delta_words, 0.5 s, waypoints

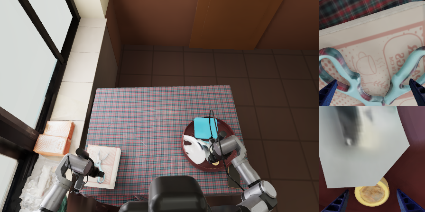R 370 1293 297, 0 100 0, 95 0 32, 65. L -371 1248 220, 0 100 0, -93 0 36, 99. Camera 1324, 1 88 47, 100 -1 0

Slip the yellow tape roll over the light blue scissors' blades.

R left 1 down 6 tipaway 0 close 1 L down 5 near 1 tipaway 0 close 1
